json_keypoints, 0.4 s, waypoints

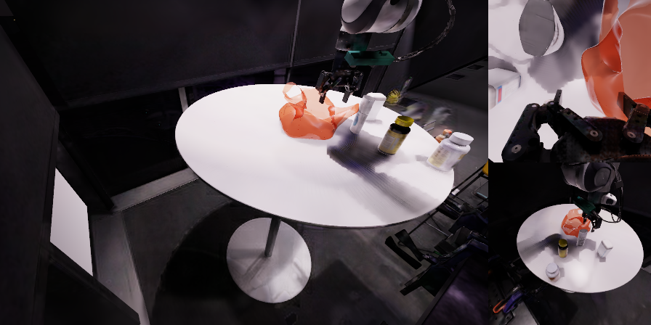R 692 -124 72, 0 0 -100, 37 93 0, 88. Camera 294 520 332, 65 -44 -62, -54 -84 3
{"arm": {"points": [691.5, -124.4, 191.8, 671.6, -174.0, 71.6, 711.8, -74.0, 72.0]}}

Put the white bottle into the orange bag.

{"arm": {"points": [675.5, -126.9, 236.8, 655.6, -176.3, 116.6, 695.6, -76.6, 117.0]}}
